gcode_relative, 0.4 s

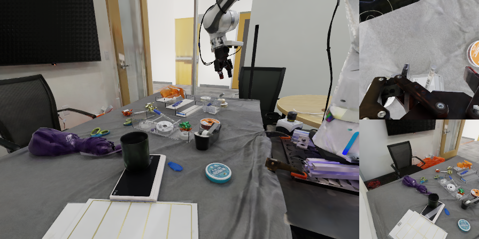R 420 -353 222, -32 14 -94, 39 92 0, 89. Camera 298 636 354, 36 -86 -37, -92 -38 -1

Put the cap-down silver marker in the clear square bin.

G91 G1 X-0.5 Y-0.4 Z-0.4 A0.0 B0.0 C0.0 S88.4
